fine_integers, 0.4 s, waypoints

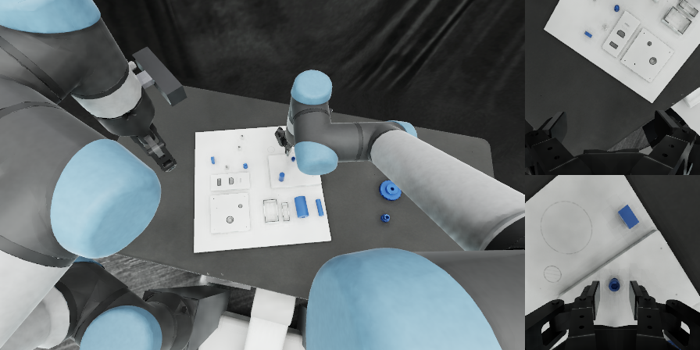R 502 -6 63, 0 0 -100, -34 -94 0, 30. L 333 261 323, 0 2 -100, -64 -77 -2, 85. Camera 143 26 758, 37 7 -93, 18 -98 0
50224,-595,6297,-30924,5382,12,3012,33266,26137,32288,-29395,10567,41,8496

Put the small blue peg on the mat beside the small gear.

50230,-570,4383,-30929,5383,51,3023,33263,26139,32280,-29395,10568,44,8497
